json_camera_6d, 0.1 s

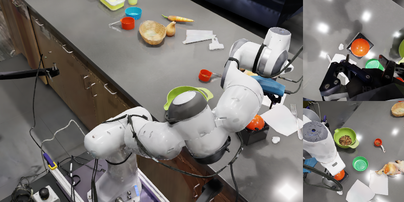R 439 15 1382, 0 74 67, -89 -30 34, 88. Camera 1138, 0 -74 -68
{"arm": {"position": [0.439, 0.015, 1.382], "rotation": [-0.450, 0.596, -0.665, -0.893, -0.300, 0.336], "gripper": 0.088}}

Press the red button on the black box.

{"arm": {"position": [0.440, 0.014, 1.384], "rotation": [-0.452, 0.604, -0.656, -0.892, -0.304, 0.335], "gripper": 0.088}}
